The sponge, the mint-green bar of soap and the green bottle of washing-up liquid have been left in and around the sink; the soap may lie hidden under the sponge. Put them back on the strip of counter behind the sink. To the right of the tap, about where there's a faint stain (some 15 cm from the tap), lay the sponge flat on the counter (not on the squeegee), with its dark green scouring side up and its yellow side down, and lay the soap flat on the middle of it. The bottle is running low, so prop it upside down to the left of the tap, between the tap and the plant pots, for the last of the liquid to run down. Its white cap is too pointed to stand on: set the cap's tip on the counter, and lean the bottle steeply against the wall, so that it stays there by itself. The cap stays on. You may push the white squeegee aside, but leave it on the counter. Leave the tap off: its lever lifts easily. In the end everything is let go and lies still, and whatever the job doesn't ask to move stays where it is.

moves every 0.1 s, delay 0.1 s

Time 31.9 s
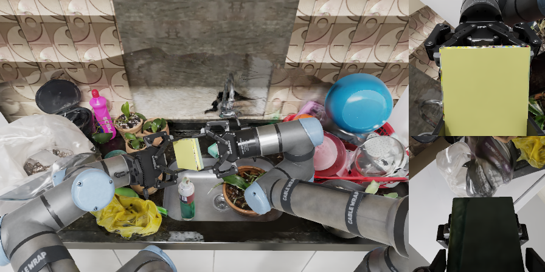C545 R492643377402521496519574435088 L490648385583523551519575436082

R496499500
R496499500
R496499500
R496499500
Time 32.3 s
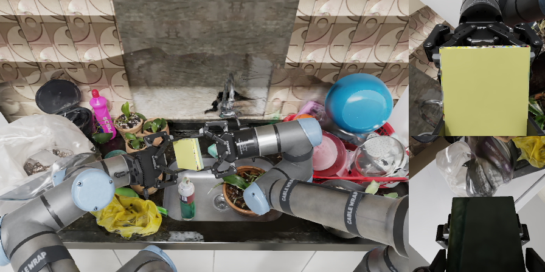C545 R491643377402521496519574435088 L490648385583523551519575436082

R497499500
R498499500
R498499500500500500460
R499499500500500500460
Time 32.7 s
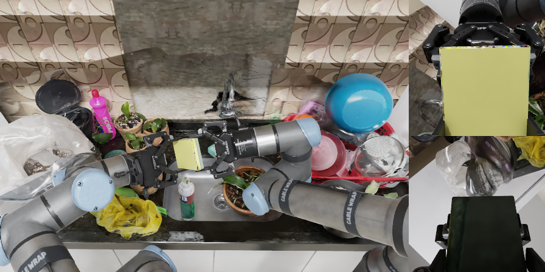C545 R490643377402521496519574435088 L490648385583523551519575436082

R499499500500500500460
hold
R500501500500500500460
R500501501500500500460
